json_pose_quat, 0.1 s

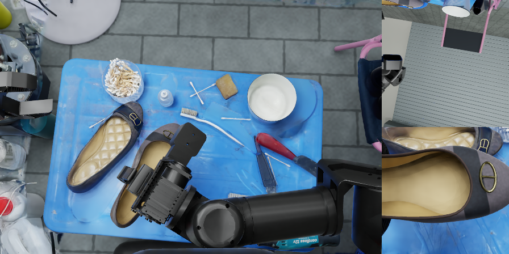R 223 96 141, 11 28 -95, -57 -77 -29, 59. L 388 228 288, 0 -100 -2, 17 -2 99, 94. Camera 171 -3 1089, 17 -1 -98, -7 -100 0
{"right": {"position": [0.223, 0.096, 0.141], "rotation": [0.152, -0.940, 0.305, -0.009], "gripper": 0.059}, "left": {"position": [0.388, 0.228, 0.288], "rotation": [0.698, 0.711, 0.060, -0.060], "gripper": 0.094}}

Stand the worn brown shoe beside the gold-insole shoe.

{"right": {"position": [0.214, 0.109, 0.114], "rotation": [0.077, -0.942, 0.327, -0.012], "gripper": 0.017}, "left": {"position": [0.389, 0.235, 0.288], "rotation": [0.690, 0.719, 0.064, -0.058]}}
